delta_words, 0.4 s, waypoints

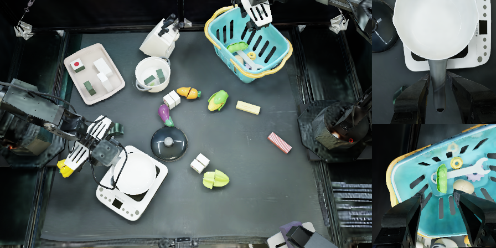R 188 655 594, 11 97 21, 32 16 -93, 44. L -222 727 182, 32 93 -19, -52 1 -85, 26. Camera 806, -1 93 36, 100 1 0

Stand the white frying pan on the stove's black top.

R right 0 open 1 L left 7 down 12 away 1 tipleft 2 close 26
